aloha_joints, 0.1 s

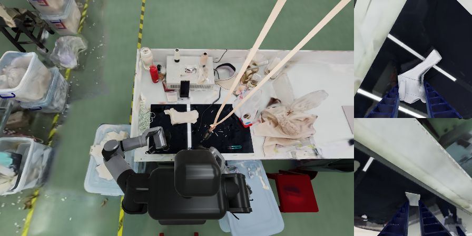R joints 0 -25 35 -137 -15 89 93, 241 -71 13, 25 24 -94, -68 74 1, 18. L joints -52 51 -62 -118 59 84 -112, 281 127 14, 0 -1 -100, 81 59 -1, 38. Camera 65 49 1215, 34 -2 -94, -1 -100 1
[-0.899, 0.896, -1.084, -2.061, 1.024, 1.469, -1.951, 0.37, -0.004, -0.438, 0.603, -2.387, -0.258, 1.547, 1.615, 0.17]

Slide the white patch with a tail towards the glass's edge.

[-0.933, 0.860, -1.099, -2.058, 1.033, 1.489, -1.903, 0.32, 0.053, -0.541, 0.519, -2.438, -0.362, 1.495, 1.558, 0.11]
